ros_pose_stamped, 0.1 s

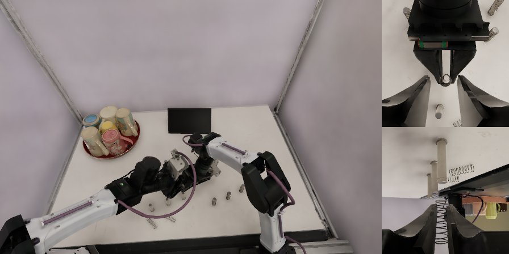R 247 -15 93, -27 41 -87, -86 -51 2, 14. L 243 -3 148, 42 -71 -56, -86 -51 1, 36. Camera -105 -46 859, 66 -1 -75, -5 -100 -3
right_pose: {position: {x: 0.2473, y: -0.0151, z: 0.0929}, orientation: {x: -0.839, y: 0.482, z: 0.226, w: 0.118}}
right_gripper: {position: 0.0142}
left_pose: {position: {x: 0.2427, y: -0.0028, z: 0.1481}, orientation: {x: 0.768, y: -0.435, z: 0.407, w: 0.234}}
left_gripper: {position: 0.0361}

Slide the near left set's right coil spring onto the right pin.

right_pose: {position: {x: 0.2460, y: -0.0167, z: 0.0912}, orientation: {x: -0.840, y: 0.480, z: 0.224, w: 0.119}}
right_gripper: {position: 0.0000}
left_pose: {position: {x: 0.2402, y: -0.0046, z: 0.1379}, orientation: {x: 0.764, y: -0.434, z: 0.415, w: 0.236}}
left_gripper: {position: 0.0364}
